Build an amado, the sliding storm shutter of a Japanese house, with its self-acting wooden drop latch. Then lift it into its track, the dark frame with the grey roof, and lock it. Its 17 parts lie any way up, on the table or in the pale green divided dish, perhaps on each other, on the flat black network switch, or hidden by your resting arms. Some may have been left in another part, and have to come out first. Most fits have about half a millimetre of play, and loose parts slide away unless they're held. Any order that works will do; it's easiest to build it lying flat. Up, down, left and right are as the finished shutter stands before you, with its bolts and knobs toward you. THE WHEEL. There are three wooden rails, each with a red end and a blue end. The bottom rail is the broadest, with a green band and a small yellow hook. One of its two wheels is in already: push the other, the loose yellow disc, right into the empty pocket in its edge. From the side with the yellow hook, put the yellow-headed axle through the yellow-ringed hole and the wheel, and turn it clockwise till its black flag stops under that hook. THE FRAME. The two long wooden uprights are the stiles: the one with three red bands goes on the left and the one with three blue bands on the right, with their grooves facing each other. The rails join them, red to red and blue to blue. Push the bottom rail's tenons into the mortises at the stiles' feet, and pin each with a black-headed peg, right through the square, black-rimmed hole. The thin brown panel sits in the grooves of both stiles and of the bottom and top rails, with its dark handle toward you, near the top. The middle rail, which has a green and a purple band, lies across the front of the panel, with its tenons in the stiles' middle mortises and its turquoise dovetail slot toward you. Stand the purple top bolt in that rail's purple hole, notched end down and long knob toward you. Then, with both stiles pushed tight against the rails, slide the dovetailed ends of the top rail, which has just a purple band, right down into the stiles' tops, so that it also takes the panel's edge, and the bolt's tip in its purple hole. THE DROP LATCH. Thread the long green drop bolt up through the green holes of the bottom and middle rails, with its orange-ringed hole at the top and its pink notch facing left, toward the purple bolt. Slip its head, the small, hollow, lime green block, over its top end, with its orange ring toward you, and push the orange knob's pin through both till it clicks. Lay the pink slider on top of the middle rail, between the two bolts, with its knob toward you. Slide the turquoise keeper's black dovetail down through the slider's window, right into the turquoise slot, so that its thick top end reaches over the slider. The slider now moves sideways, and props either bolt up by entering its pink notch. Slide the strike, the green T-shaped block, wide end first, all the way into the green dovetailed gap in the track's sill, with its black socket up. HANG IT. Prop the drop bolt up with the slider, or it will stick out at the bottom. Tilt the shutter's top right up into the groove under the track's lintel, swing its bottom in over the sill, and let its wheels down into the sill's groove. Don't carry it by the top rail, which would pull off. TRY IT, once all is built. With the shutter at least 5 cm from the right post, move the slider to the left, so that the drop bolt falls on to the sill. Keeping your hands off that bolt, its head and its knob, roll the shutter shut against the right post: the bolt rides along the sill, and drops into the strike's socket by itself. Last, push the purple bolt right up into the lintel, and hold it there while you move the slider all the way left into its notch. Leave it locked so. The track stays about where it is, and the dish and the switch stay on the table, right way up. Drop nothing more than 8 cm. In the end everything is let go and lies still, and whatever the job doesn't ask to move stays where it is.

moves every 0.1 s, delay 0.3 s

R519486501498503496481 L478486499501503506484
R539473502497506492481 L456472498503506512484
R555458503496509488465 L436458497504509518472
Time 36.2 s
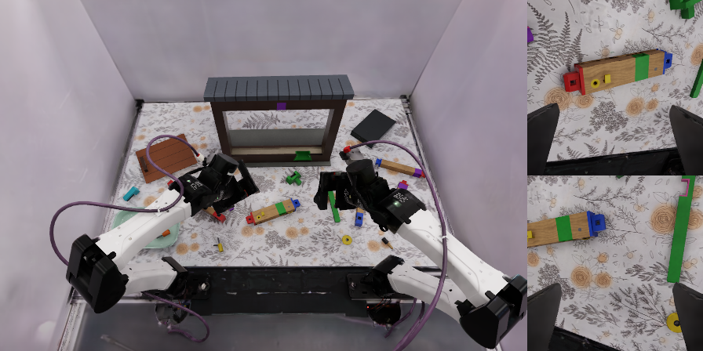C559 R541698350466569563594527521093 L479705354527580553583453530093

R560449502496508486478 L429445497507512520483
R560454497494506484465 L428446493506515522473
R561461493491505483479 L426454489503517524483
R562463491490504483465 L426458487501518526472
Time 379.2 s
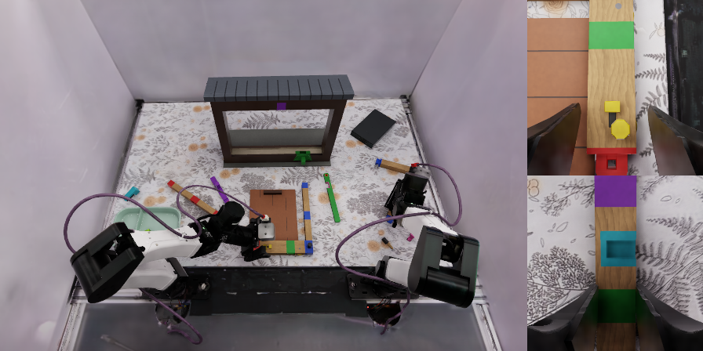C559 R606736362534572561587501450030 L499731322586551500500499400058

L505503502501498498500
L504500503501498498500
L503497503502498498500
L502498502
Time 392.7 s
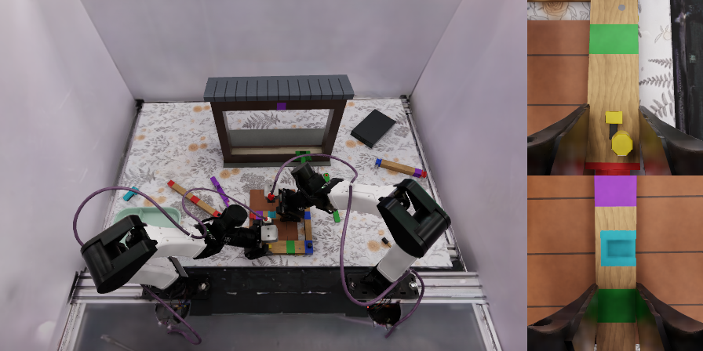C559 R505734350430571500501501600030 L501734322586550502502500400040

L481526490493498511490
L481526490493498511490
R501500499 L481526490493498511490
R502500499 L481527490493498511490
R502500499 L481526490493498511490
L481526490493498511490
L481527489493498511490
L481526490493498511490
L481527490493498511490
L481526490493498511490
L481526490493498511490
L481527490493498511490
R502501499 L481527490493498511490
R503501499 L481526490493498511490
R503501499 L481526490493498511490
R503501499 L481526490493498511490
R503501499 L481527490493498511490
R503501500 L481527490493498511490
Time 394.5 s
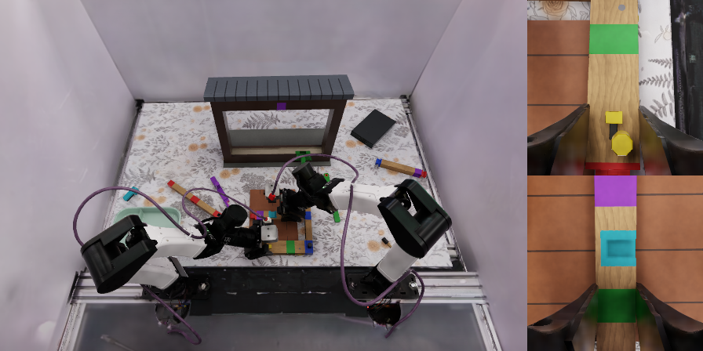C559 R505734350429571500501501600030 L501734322586550502502500400040

R503501500 L481526490493498511490
R502501500 L481526490493498511490
R502502500 L481526490493498511490
R502502500 L481526490493498511490
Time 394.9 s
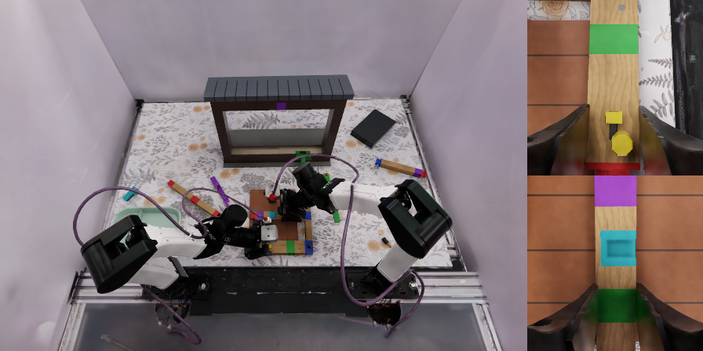C559 R505733349429571500500501600030 L501734322587550502502501400040

R502502500 L481527490493498511490
R502501500 L481527490493498511490
R502502500 L481527490493498511490
R502502500 L481526490493498511490
R502501500 L481526490493498511490
R502501500 L481527490493498511490
R502501500 L481527490493498511490
R502501500 L481527490493498511490
R502501500 L481527490493498511490
R502501500 L481526490493498511490
R501501500 L480527490493498512490
R501501500 L481526490493498512490
L481527490493498512490
L481526490493498511490
R503501500 L481526491493498511490
R502499500 L481526490493498511490
R504499499 L480526490492497512490
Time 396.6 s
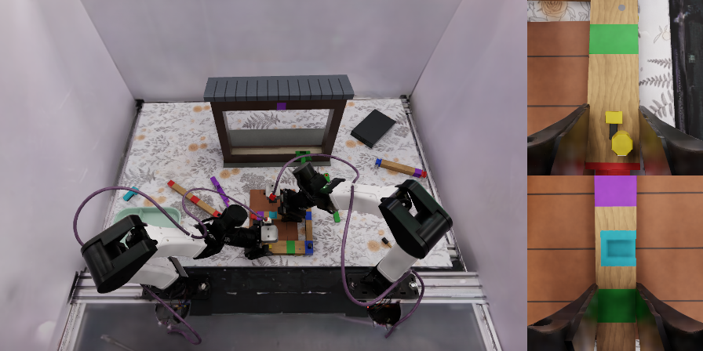C559 R506734349431572500501502600030 L502734322587550501501501400040

R506499499 L482524491493497511490
R502499498 L482524491493498510490
R499499498500497501490 L481525490493498511490
R496499498500496501490 L482525490493498511490
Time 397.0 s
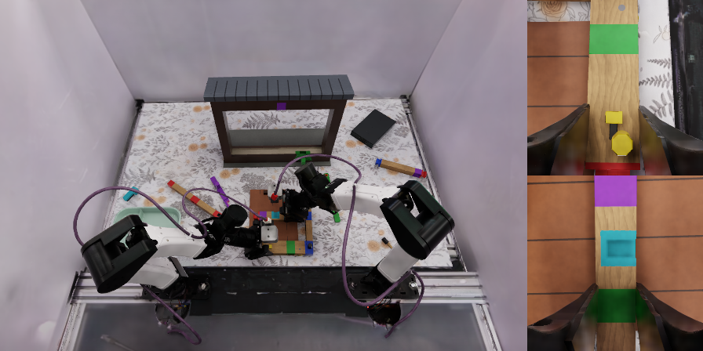C559 R508734350431572501503502600030 L502734322587550501501501400040

R496499498500496501490 L482524490493498510490
R496499498500496502490 L482525490493498511490
R496499498500496502490 L482524490493498510490
R496499498500496501490 L482523490493498510490
R496499498500497501490 L482524490493498510490
R496499499 L482524490493498510490
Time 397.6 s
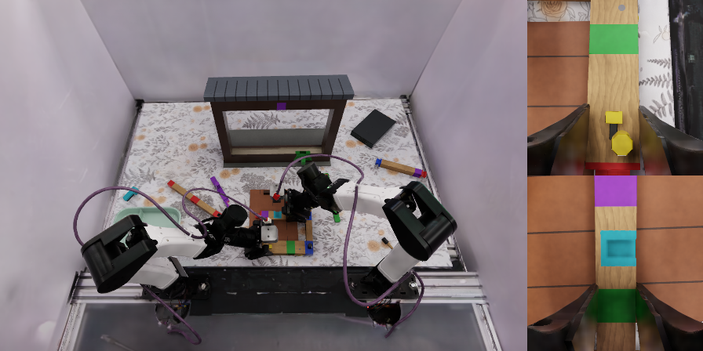C559 R509734350431572501503501600030 L502734322587550501501501400040

R496499499 L482524490493498511490
R496499500 L482524490493498510490
R496499500 L482524490493498510490
R497499500 L482524490493498511490
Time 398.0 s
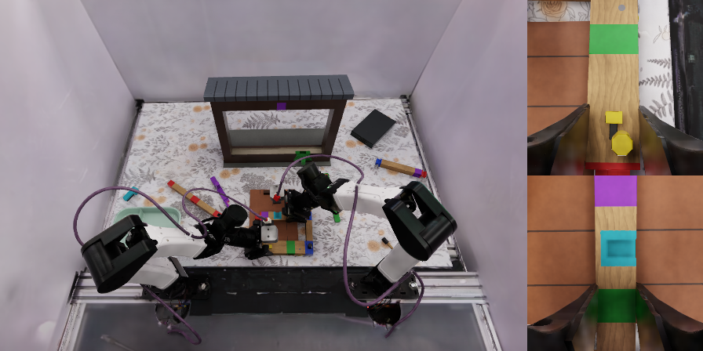C559 R509734349431572500501501600030 L502734322587550501501501400040

R497500501 L482524490493498510490
R498500501 L482523490493498510490
R498500501 L482525490493498511490
R498499501 L482524490493498511490
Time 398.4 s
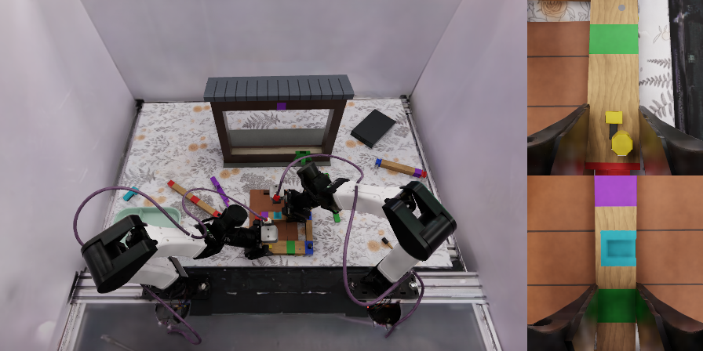C559 R509734349431572500501501600030 L502734322587550501501501400040

R498499501 L482524490493498511490
R498499501 L482524490493498510490
R498499502 L482524490493498511490
R498499502 L482525490493498511490
R499499502 L482524490493498511490
R499499501 L482524490493498511490
R499499501 L482524490493498511490
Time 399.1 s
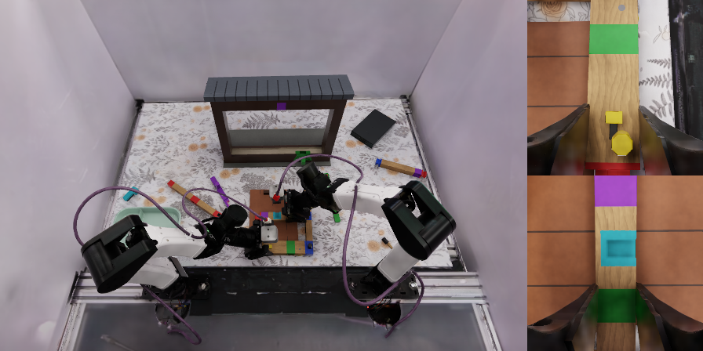C559 R509734349431572499501502600030 L502734322587550501501501400040

L482524490493498511490
L482525490493498511490
R500500500 L482525490493498511490
R501500499500500500514 L482525490493498511490
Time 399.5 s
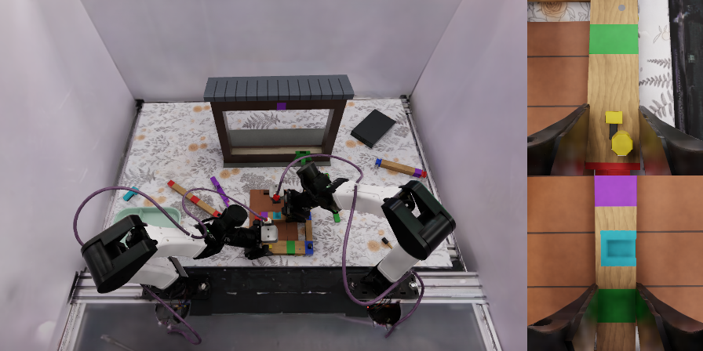C559 R509734349431572499501502600030 L502734322587550501501501400040

R501500499500500500509 L482524490493498510490
R501500499500500500509 L482524490493498510490
L482524490493498510490
R502501498 L482524490493498510490
R502501498 L482523490493498510490
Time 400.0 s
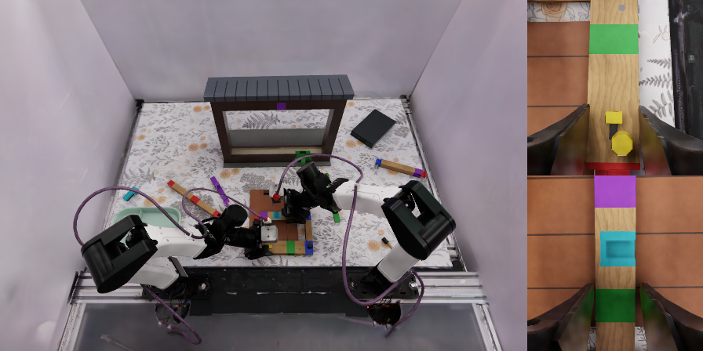C559 R508734349430572500501502600040 L502734322587550501501501400040

R502502498 L482523490493498510490
R502502498 L482524490493498510490
R502501499 L482524490493498511490
R502501499 L482524490493498511490
R502502498 L484520492494498509490
R502502498 L487517493495498508490
R504496498 L489514494496499506490
R507490499 L492511496497499505490
R511479498 L494507497498499503490
R513468499 L496504498498499502490
R510470501 L499501500499500501490
R505478502 L501497501500500500490
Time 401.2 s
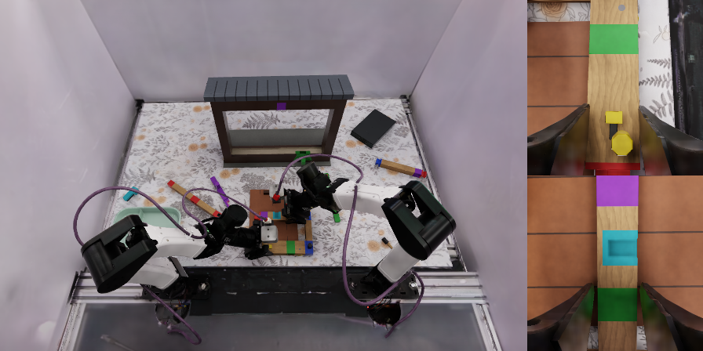C559 R509734349431572499501503600040 L502734322587550501501501400040

R502490500 L501498501500500500520
R501496499 L501498501500500500520
R500495501 L501498501500500500520
R499494503 L503495503
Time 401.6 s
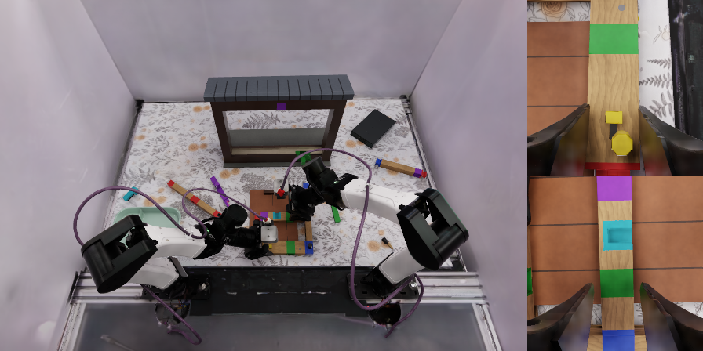C559 R512727348431572500502503600040 L502734322587550501501501400040

R499494503 L503494503
R499495504 L503494503
R499497502 L503495503
L503495503
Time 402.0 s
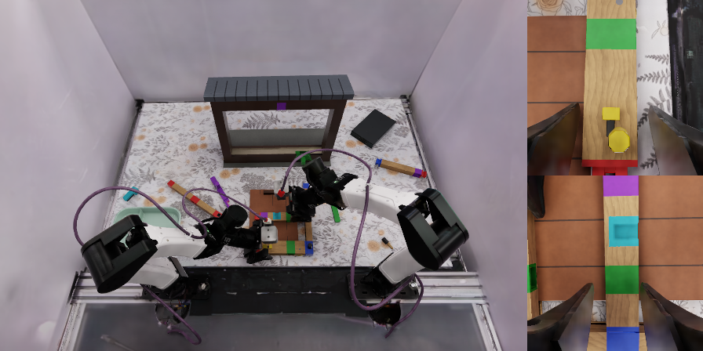C559 R512727348431572498501503600040 L501734322586551501501500400059

L503495503
L503495503
L503495502
L503495502
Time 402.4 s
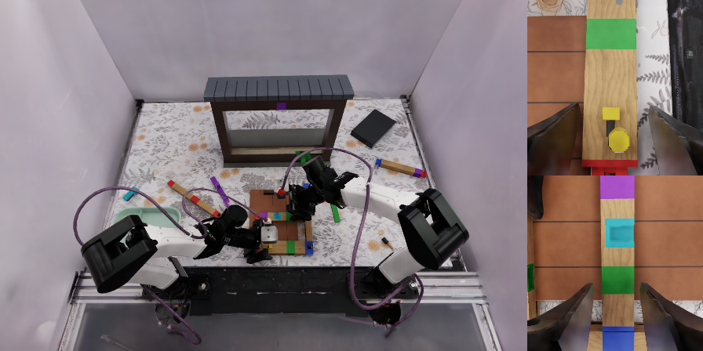C559 R512726349431572499501502600040 L501734322586551501501500400059

L503495502
L503495502
L503495501
L500490501
L496485501
L487477501500499500500
L480472501498497501500
L465477500489487507500
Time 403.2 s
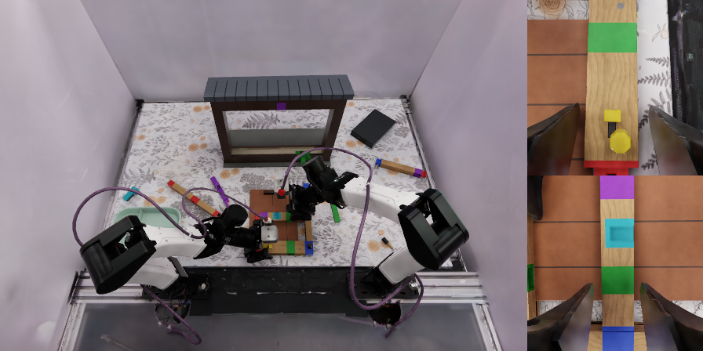C559 R512726349431572499501502600040 L501733322586551501501500400059

L453485499479477512500
L443496499470468517500
L438504500465462519500
L438510501463458520500
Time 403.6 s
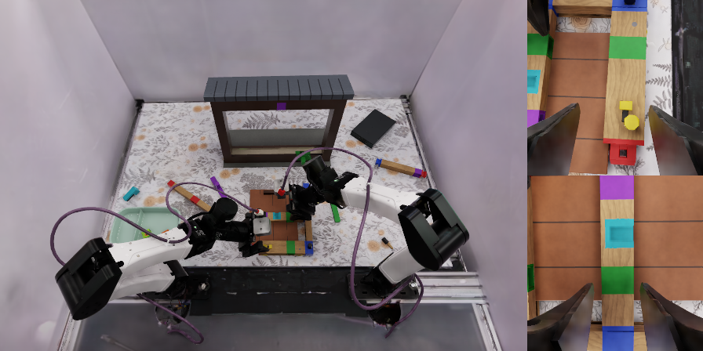C559 R512726349430572499501502600040 L497721325588547508508502400059

L439511502463456519500
L442512504464454517495
L445510506466453516495
L449509509469453514493
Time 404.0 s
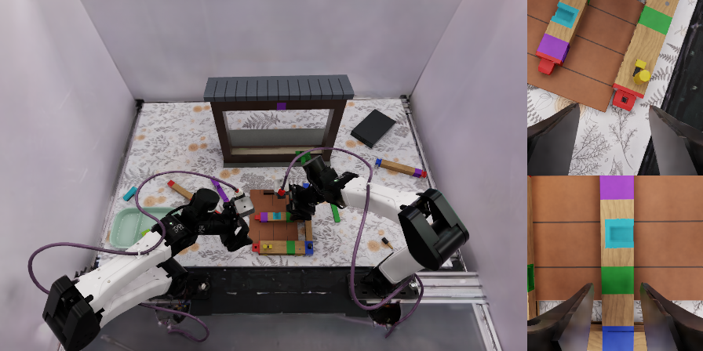C559 R512726349430572499501502600040 L482714328577559524541482411059

L451509511471452513500
L454511514472451512494
L456511516474451512500
L460511520477450511495
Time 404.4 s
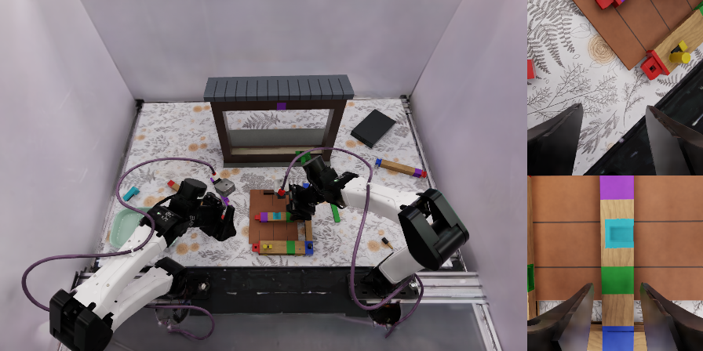C559 R512726349430572499501502600040 L467714333556575535577468445053

L462512523479449511500
L464514526482448512500
L465514528484447512500
L468516532486446513500
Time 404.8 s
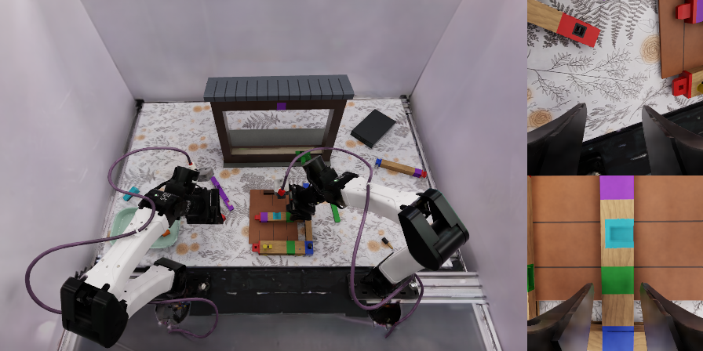C559 R512726349430572499501502600040 L454716341528589535595470499046

L469517534487445514500
L471519538490445515500
L472522539491445516500
L476517525494458514500
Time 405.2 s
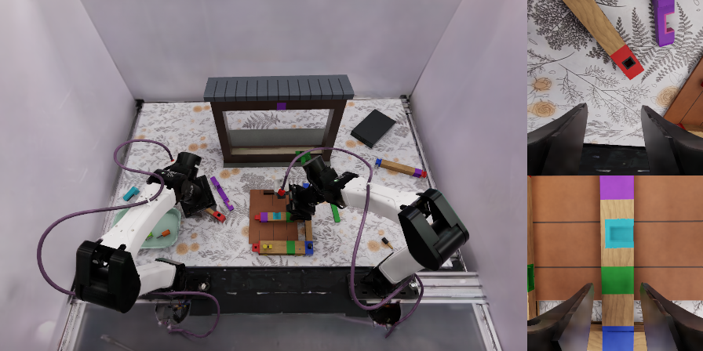C559 R512726349430572499501502600040 L448719349507596529589481541046

L481511511496472511500
L484505499498484508500
L487502496498491506500
L489502495498494505500
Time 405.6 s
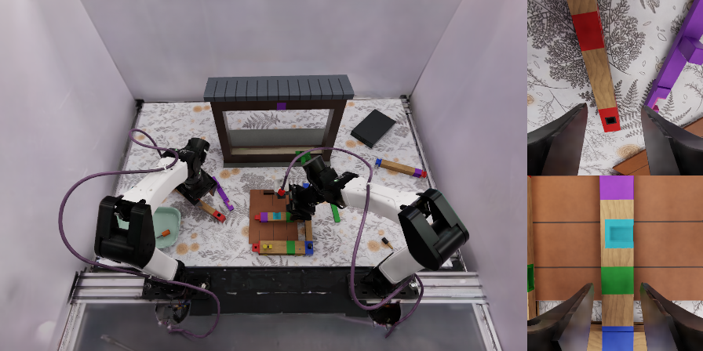C559 R512726349430572499501502600040 L444724361486597519565494576046

L490502495497496505500
L491503495497497504500
L493502496498498503500
L496503498
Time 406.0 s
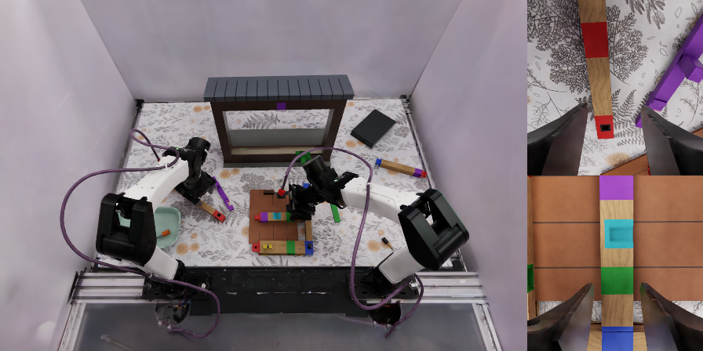C559 R512726349430572499501502600040 L442725362482597518558496581046

L499503499
L500503499
L501502499
hold
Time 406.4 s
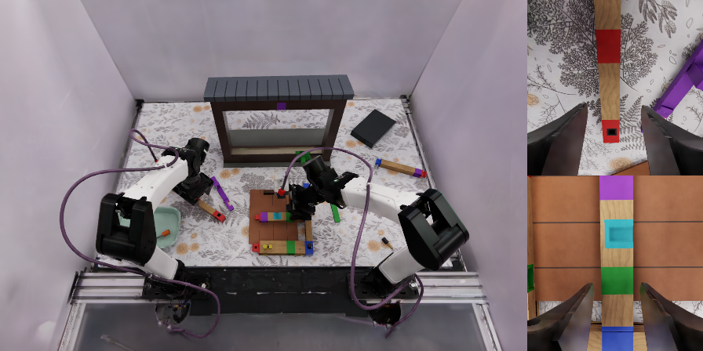C559 R512726349430572499501502600040 L440725361478596516556499583046

hold
R505497498490510494500
R509494495480519488500
R514492492471528482500
R520499488466534476500
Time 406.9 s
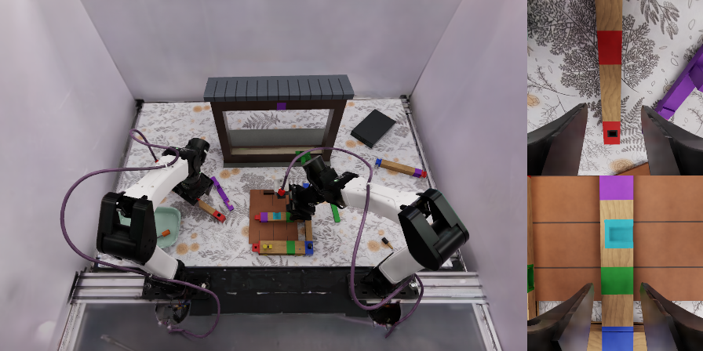C559 R512726349430572499501502600040 L440725361478596516556499583046

R527511482462537471500
R531519477460539468500
R532519476461541467505
R531517476464541466505
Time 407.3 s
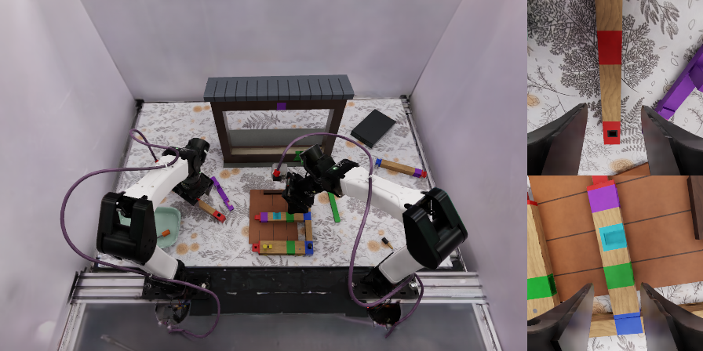C559 R512718351436577501524519595040 L440725361478596516556499583046

R530516477467542465506
R530517477469542464500
R530519477471543463500
R531519477473542462500
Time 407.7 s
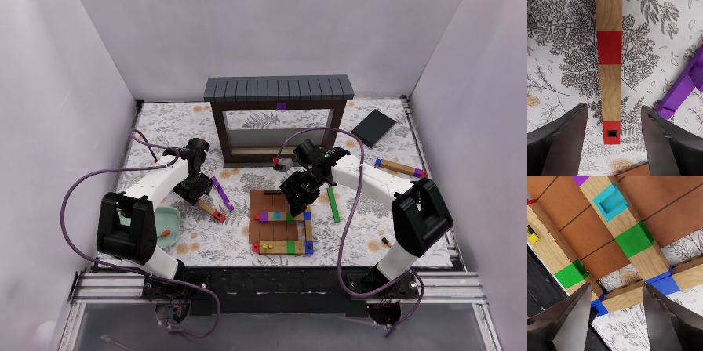C559 R517719348457590493566537566044 L440725361478596516556499583046

R531520477476542460500
R531520478479542459500
R527517480484531466500
R523512483489519475500
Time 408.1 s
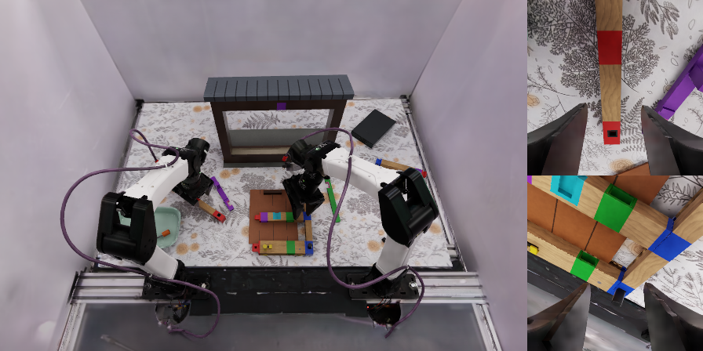C559 R521722345475596486590528532045 L440725361478596516556499583046

R518508487493509483500
R515505490495504488500
R514506491495501489500
R514506491495500490500
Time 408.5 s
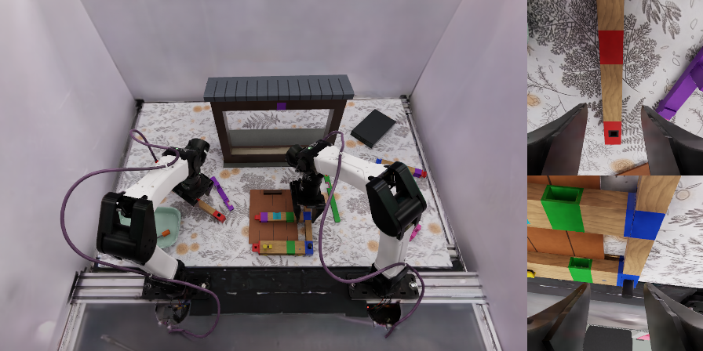C559 R525725342491597478600509502045 L440725361478596515556500583046

R513506491495499491500
R510504493496499494500
R506502495498499497500
R503500497
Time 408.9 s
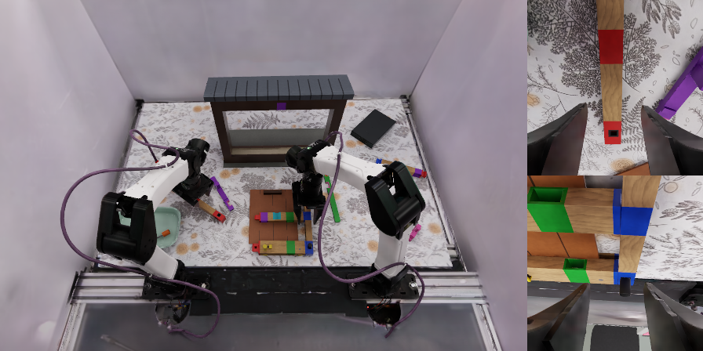C559 R527726341496597476600503499045 L440725361478596515556500583046

hold
hold
hold
L498508501
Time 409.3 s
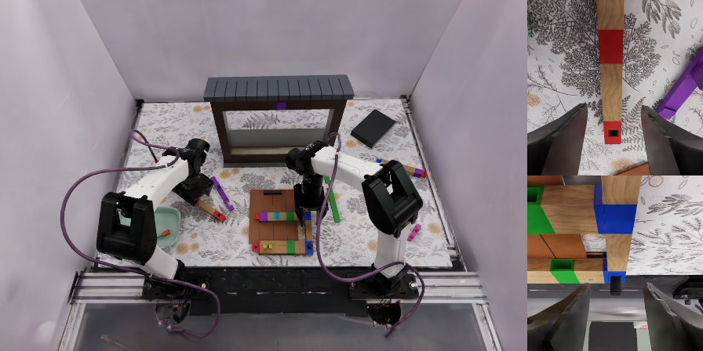C559 R529726340501597474600499499045 L440725361478596515556500583046

L497514501
L497519501
L498515505
L498513508
L498512509
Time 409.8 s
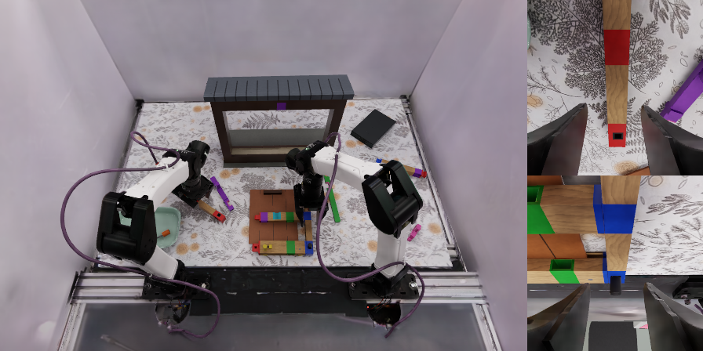C559 R529726340501597474600499499045 L440728359478597514556501583046

L498514508
L497514507
R498499501 L498513507
L498513507
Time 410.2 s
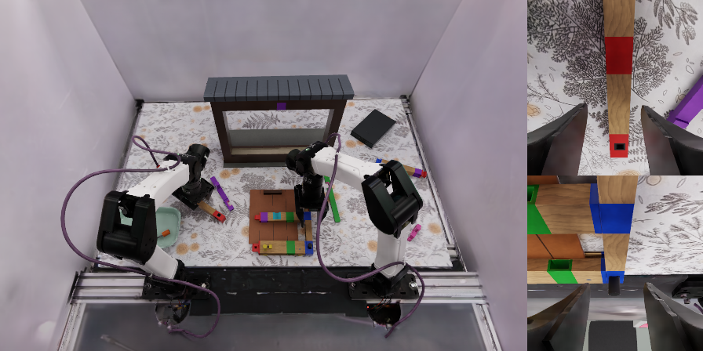C559 R529727339501596473600498499045 L439731359478596515557500582046

L498511507
L498509506
L499506506
L499504505
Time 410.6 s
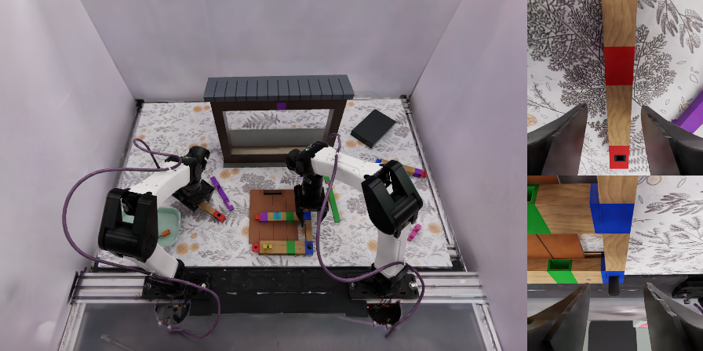C559 R529727339501596474600498499045 L439734359478597515557500582046

L499504505
L499504504
L499504504
L499502503
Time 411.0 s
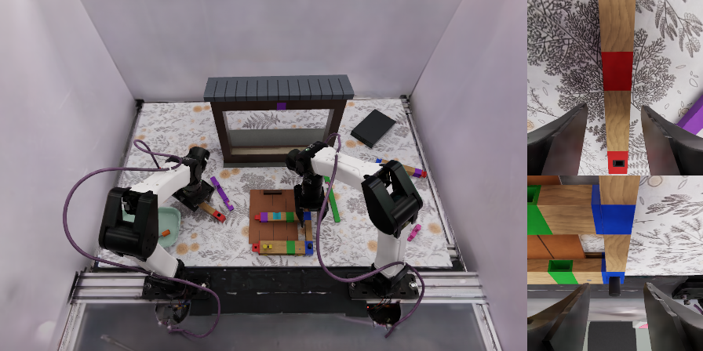C559 R529727339501597474600499499045 L439735360478596515557500582046

hold
hold
hold
hold
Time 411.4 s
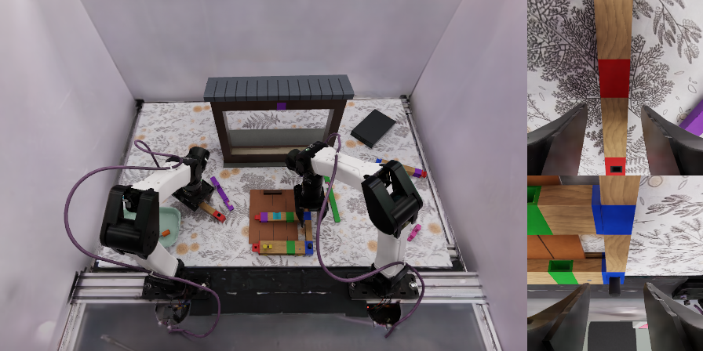C559 R529727339501597474600499499045 L438736361478596515556500583046

R500508499
R500514498
R501519497500501500500
R501516497
R500515498
R499515499
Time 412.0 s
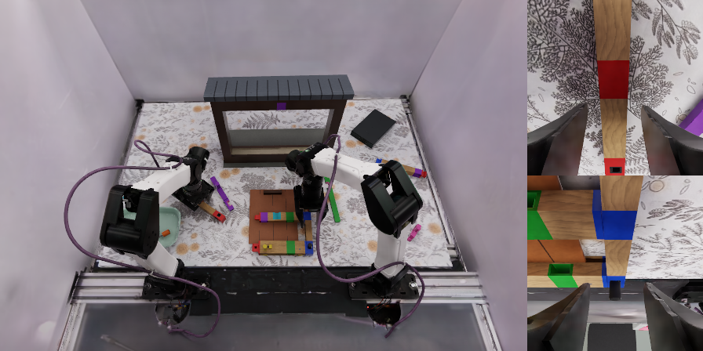C559 R529728339501597474600499500045 L438736361478596515556500583046

R500515498
R500515497
R500516497
R501516497498502499500
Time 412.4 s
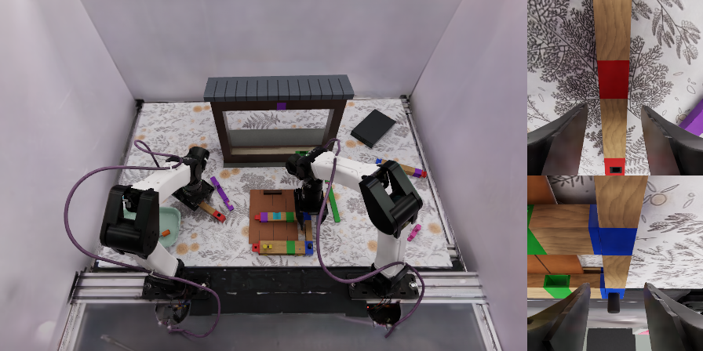C559 R529732339500597475600500500045 L438736361478596515556500583046

R501515497497502499500
R501513497497502498500
R501511497497502498500
R502511496496502498500
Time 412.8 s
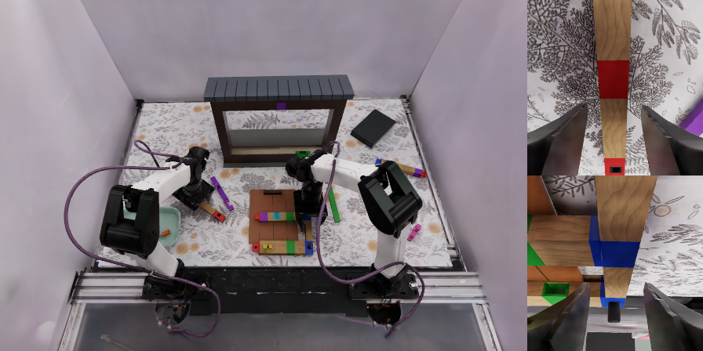C559 R529734339499597476600501500045 L438736361478596515556500583046

R502510496496502498500
R502510495496502497500
R502510495496502497500
R502509496496502498500
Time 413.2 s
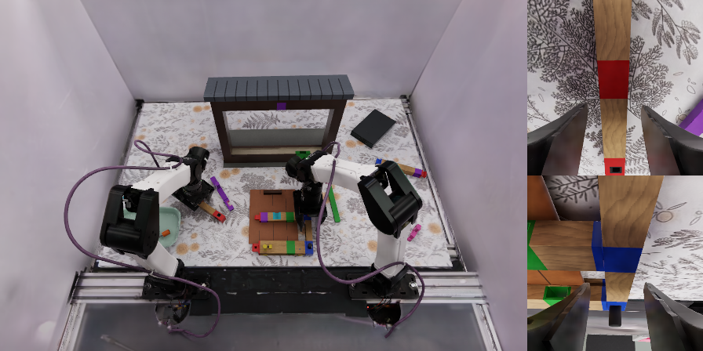C559 R529734339499597477600502500045 L438736361478596515556500583046

R502506496497502498500
R500502498
hold
hold
